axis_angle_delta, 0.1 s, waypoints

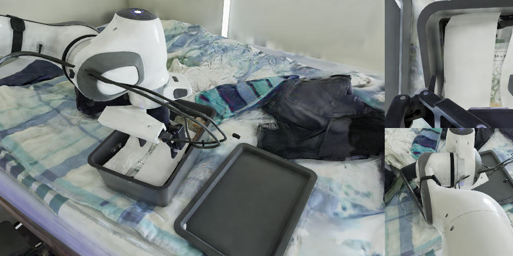R 520 -140 174, 3 1 -100, -20 98 0, 88. Camera 194 -504 657, 60 47 -65, 62 -79 0

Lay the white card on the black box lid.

position: 0.8 0.4 -3.6; rotation: 0.58 -0.80 -0.16 3.1
